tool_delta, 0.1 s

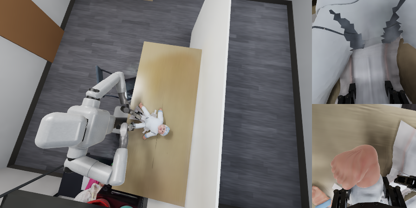R -261 1056 -87, 1 100 0, -4 0 100, 53. L -192 1131 22, 51 81 -28, -48 0 -88, 49. Camera 1166, 0 99 16, 100 0 0

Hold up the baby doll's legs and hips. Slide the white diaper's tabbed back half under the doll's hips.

R502500509500500501477 L500500500500500500487
